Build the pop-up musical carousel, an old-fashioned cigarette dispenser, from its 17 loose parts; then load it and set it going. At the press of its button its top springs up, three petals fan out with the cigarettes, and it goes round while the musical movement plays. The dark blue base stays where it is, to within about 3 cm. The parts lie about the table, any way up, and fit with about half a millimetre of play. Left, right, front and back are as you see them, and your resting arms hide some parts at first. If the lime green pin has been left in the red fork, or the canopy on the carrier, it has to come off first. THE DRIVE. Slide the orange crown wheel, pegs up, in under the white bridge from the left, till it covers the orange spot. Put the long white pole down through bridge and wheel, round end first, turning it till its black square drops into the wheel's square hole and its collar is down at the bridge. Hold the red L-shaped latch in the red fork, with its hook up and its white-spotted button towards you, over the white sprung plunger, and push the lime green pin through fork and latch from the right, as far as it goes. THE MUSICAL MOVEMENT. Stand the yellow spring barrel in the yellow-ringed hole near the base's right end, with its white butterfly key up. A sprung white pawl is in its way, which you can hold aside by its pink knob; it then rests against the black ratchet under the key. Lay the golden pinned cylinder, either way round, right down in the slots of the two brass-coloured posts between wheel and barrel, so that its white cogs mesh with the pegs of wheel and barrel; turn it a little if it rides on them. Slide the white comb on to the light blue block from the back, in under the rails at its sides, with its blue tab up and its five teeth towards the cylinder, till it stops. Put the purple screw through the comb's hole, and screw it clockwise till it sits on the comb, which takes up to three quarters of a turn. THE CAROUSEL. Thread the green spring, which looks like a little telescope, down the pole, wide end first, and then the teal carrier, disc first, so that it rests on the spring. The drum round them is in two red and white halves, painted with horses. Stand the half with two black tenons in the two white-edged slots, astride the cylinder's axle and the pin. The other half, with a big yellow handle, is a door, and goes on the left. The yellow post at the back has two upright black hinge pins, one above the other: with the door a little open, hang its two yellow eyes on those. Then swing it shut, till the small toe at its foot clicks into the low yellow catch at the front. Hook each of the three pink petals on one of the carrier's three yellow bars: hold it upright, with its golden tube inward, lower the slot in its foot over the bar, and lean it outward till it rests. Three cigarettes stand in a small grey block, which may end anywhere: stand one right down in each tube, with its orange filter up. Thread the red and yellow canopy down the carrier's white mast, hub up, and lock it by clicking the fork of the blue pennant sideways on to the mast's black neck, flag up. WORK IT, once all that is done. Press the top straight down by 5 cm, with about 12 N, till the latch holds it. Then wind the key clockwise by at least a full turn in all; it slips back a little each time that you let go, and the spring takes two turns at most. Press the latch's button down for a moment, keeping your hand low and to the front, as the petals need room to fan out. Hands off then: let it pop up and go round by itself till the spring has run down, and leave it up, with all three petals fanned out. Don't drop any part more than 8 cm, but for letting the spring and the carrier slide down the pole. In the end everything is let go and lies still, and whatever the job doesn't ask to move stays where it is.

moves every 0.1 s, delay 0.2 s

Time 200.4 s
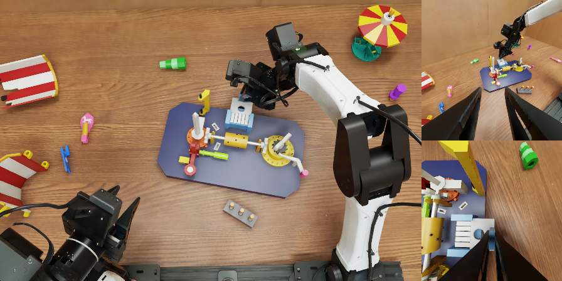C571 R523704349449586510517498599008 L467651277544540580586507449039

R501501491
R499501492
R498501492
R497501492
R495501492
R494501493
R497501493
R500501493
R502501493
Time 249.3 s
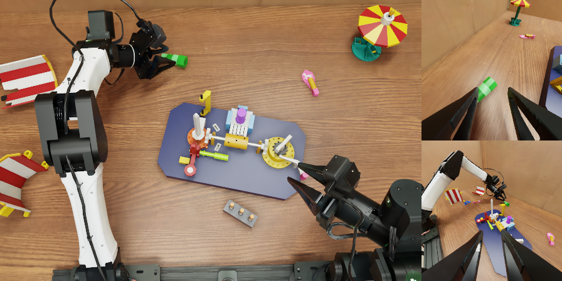C571 R540658289428530563565496576030 L475703379579551533543492410049

L500481502484479495500
L500481503484479495500
L499482503485479495500
L499482503485479496500
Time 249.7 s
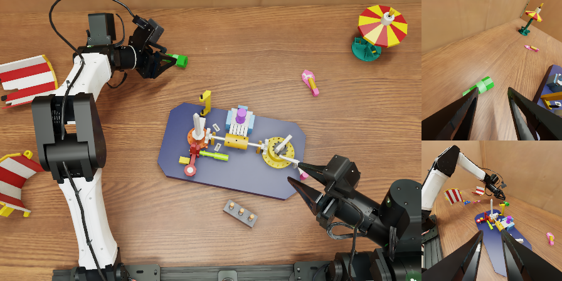C571 R540658289429530563565496576030 L476701378576552539558473423049

L499483503485478496500
L498482504486478496500
L498482504486478496500
L497483504486478496500
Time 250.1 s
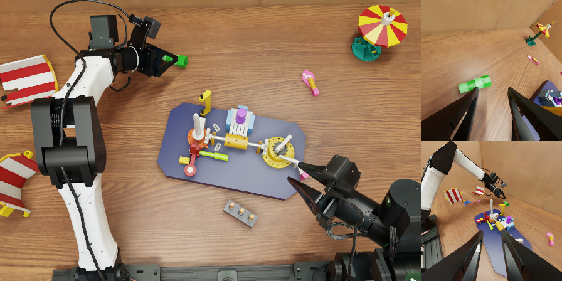C571 R540658289429530563565496576030 L476700377571555543569457442049

L497483505486478496500
L497484505487478496500
L497484504487478496500
L497484503487478496500
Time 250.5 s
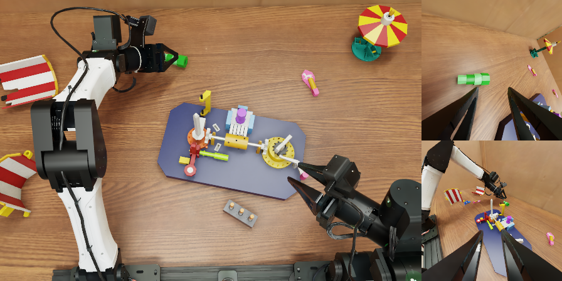C571 R540658289429530563565496576030 L477699377566559546575444465049

L496484504487478496500
L496484503486478496500
L496485502486478496500
L496483504487478497500
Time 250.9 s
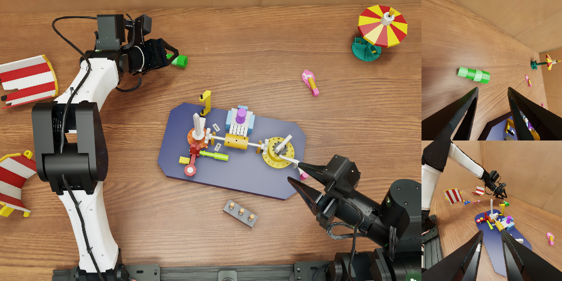C571 R540658289429530563565496576030 L477699377561564547576435491049

L496481505488478497500
L496478507489478497500
L496476510491478497500
L496473512492478497500
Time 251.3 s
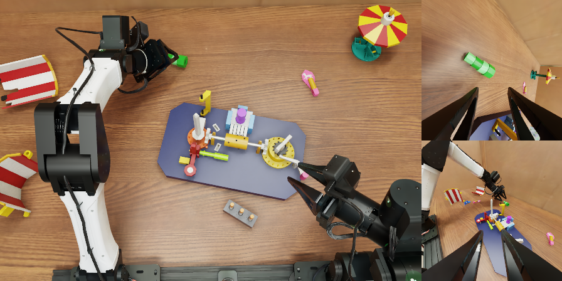C571 R540658289429530563565496576030 L477702375555571544571432520049

L496474512491478497496
L496476512491478497500
L496479512491478497500
L496484510490478497500
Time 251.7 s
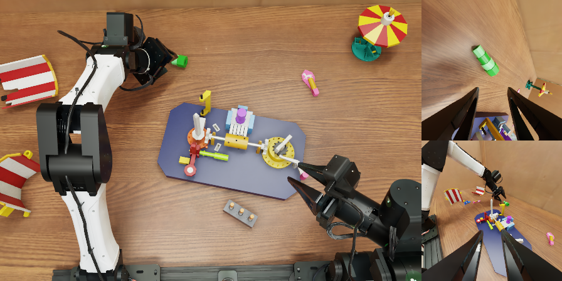C571 R540658289429530563565496576030 L477701375550575543561434544045

L496490509489478497500
L496495509488478498500
L497501509487478498500
L497508510486478497500
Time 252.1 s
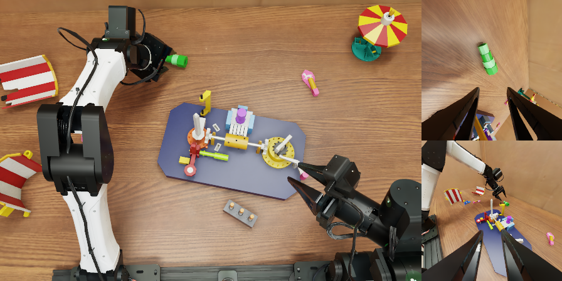C571 R540658289429530563565496576030 L477698375547578541547439564045

L500515511490483499500
L501516512494488501500
L502513512497492503500
L502509513500495503500
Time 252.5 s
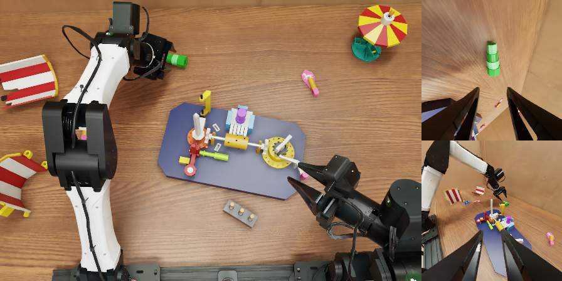C571 R540658289429530563565496576030 L478702376544581537532447578045

L501506514501496503500
L500505514502496504500
L500505514502497504500
L501505513502497504500
